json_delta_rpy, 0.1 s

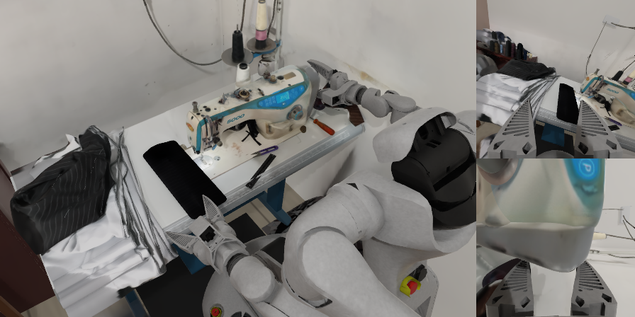R 655 -459 146, 97 2 -23, 23 0 97, 120. L 352 261 178, 93 0 -37, 12 -94 31, 119. Camera -185 477 1000, 56 -39 -73, -58 -81 -1

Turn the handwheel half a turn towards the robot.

{"right": {"position": {"x": -3.4, "y": 0.2, "z": -0.1}, "grip": 0.99}}
